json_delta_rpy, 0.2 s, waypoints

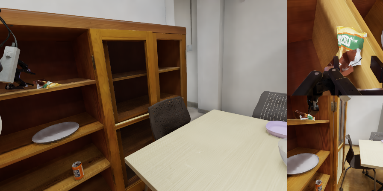R 469 389 438, 90 16 -40, -41 0 -91, 52. Camera -13 -340 466, 92 32 -23, 30 -95 -10

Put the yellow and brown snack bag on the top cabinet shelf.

{"done": true}
